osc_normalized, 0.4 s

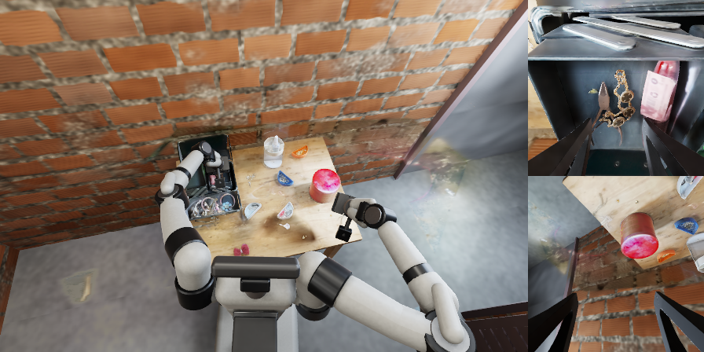R 288 -312 387, 47 -17 -87, 34 94 0, 69. L 556 202 159, 20 7 -98, -23 97 2, 46. Camera -134 -14 1267, 52 0 -85, 3 -100 1

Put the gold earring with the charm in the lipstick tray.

[0.000, 0.000, 0.000, 0.000, 0.000, 0.000, -0.55, -0.005, -0.004, 0.075, -0.002, 0.000, 0.002, -0.03]
